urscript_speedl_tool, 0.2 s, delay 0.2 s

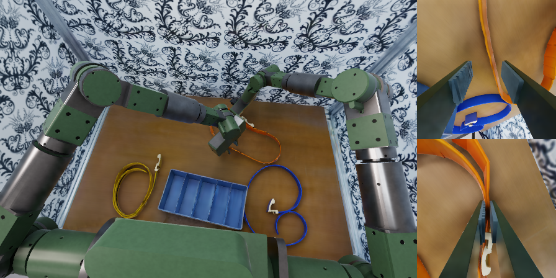R 135 790 527, -11 97 20, 65 -8 75, 7. L 98 761 339, 23 97 2, 70 -18 69, 42. Camera 829, 0 90 44, 100 0 0

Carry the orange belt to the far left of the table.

speedl(in_tool([0.000, 0.000, 0.000, 0.00, 0.00, 0.00]), a=5) # right
rq_move(255) # right
speedl(in_tool([0.004, 0.006, 0.045, 0.00, -0.01, 0.00]), a=5) # left
rq_move(137) # left
